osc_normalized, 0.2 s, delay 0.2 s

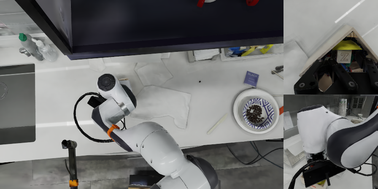R 547 362 32, -1 0 -100, 53 85 0, 50. Camera 346 223 1296, 18 1 -98, 4 -100 0

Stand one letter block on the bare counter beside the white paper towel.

[-0.001, -0.001, 0.003, 0.000, 0.000, 0.000, -0.13]
